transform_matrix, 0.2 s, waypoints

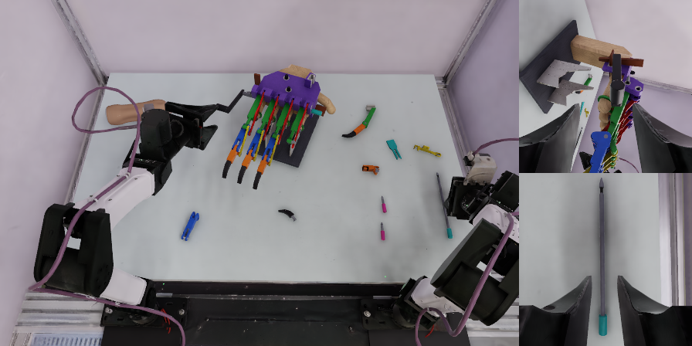R 272 -466 55, 71 -4 -71, -5 -100 1, 25. L 427 161 208, 89 -35 -31, 29 -10 95, 54. Camera -174 18 958, 51 2 -86, 2 -100 -1
right matrix: 0.706 -0.049 0.707 0.272 -0.025 -0.999 -0.044 -0.466 0.708 0.013 -0.706 0.055; gripper: 0.025
left matrix: 0.362 0.290 0.886 0.427 0.932 -0.105 -0.346 0.161 -0.008 0.951 -0.309 0.208; gripper: 0.054

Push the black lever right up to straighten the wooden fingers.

right matrix: 0.703 -0.043 0.710 0.272 -0.024 -0.999 -0.037 -0.466 0.711 0.009 -0.703 0.055; gripper: 0.026
left matrix: 0.360 0.268 0.894 0.445 0.933 -0.094 -0.348 0.154 -0.009 0.959 -0.284 0.213
